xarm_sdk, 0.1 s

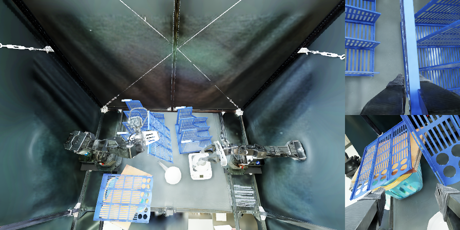R -29 -165 329, -11 99 -13, 82 1 -58, 39. L 70 118 400, 64 -22 -74, 11 -92 37, 3. Camera -185 17 1139, 44 -1 -90, 2 -100 2
right.set_servo_cartesian([-29.2, -164.8, 328.8, -102.5, -53.9, 16.4])
right.set_gripper_position(475)
left.set_servo_cartesian([69.9, 118.3, 400.4, 153.7, -34.5, 22.3])
left.set_gripper_position(38)

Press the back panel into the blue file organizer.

right.set_servo_cartesian([-5.4, -163.7, 350.6, -118.3, -58.8, 31.6])
right.set_gripper_position(483)
left.set_servo_cartesian([106.2, 103.7, 396.2, 156.9, -36.3, 21.9])
left.set_gripper_position(0)
